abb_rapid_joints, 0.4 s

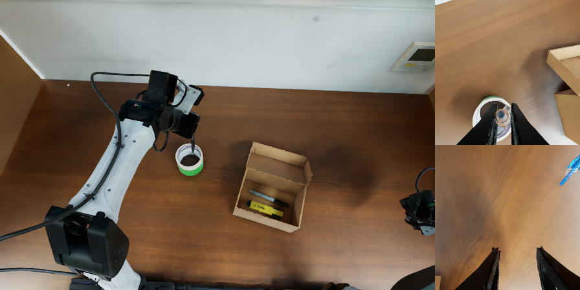R joints -50 94 64 -41 -13 18, 262 -506 113, 37 -11 -92, -85 -43 -29, 35. L joints -10 105 97 -50 16 11, 450 118 220, 44 -36 -82, -46 -88 14, 12. Camera 69 33 848, 45 2 -89, 5 -100 0
T_ROB_R: MoveAbsJ [-50.5,94.3,64.5,-40.9,-12.6,17.8], vmax, fine, tool0;
T_ROB_R: g_MoveTo 34.6;
T_ROB_L: MoveAbsJ [-10.4,105.1,96.7,-50.5,16.1,10.6], vmax, fine, tool0;
T_ROB_L: g_MoveTo 12.3;

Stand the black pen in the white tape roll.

T_ROB_R: MoveAbsJ [-53.3,105.6,74.4,-40.9,-2.1,28.7], vmax, fine, tool0;
T_ROB_R: g_MoveTo 35.1;
T_ROB_L: MoveAbsJ [-9.5,106.7,92.3,-44.7,12.3,13.0], vmax, fine, tool0;
T_ROB_L: g_MoveTo 8.2;
